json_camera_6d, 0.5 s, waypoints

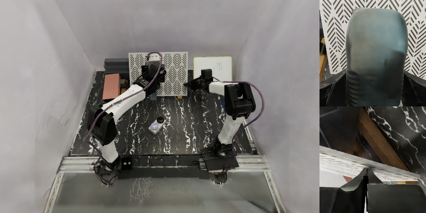R 193 -163 993, -38 -24 89, 27 90 35, 0. L -39 -188 821, -8 -60 80, 100 -8 4, 69. Camera 852, -2 -52 -86
{"right": {"position": [0.193, -0.163, 0.993], "rotation": [0.884, -0.377, 0.277, 0.272, 0.896, 0.352], "gripper": 0.000}, "left": {"position": [-0.039, -0.188, 0.821], "rotation": [-0.036, -0.799, -0.601, 0.996, -0.075, 0.040], "gripper": 0.069}}

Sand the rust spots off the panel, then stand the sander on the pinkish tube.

{"right": {"position": [0.195, -0.172, 1.001], "rotation": [0.896, -0.372, 0.243, 0.269, 0.890, 0.368], "gripper": 0.000}, "left": {"position": [-0.100, -0.193, 0.801], "rotation": [-0.067, -0.851, -0.520, 0.997, -0.073, -0.009], "gripper": 0.028}}
